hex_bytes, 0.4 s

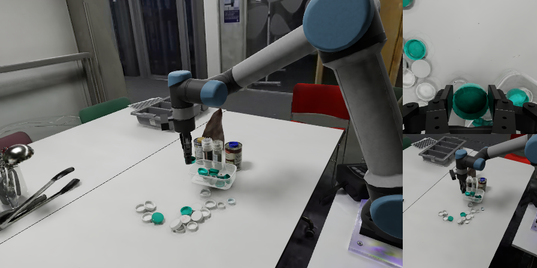R -78 456 826, 1 100 -1, -17 1 99, 36. Camera 617, -3 41 91, 100 6 0

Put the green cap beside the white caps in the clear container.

77991189E7F9803651FFF
